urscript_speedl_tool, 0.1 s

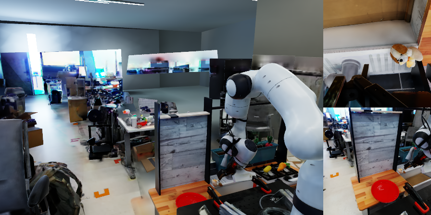R 392 688 1100, -16 84 51, -97 -2 -26, 86. Camera 763, 0 22 98, 100 0 0

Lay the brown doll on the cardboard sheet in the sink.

speedl(in_tool([-0.001, 0.037, 0.016, 0.03, -0.01, 0.03]), a=5)
rq_move(6)
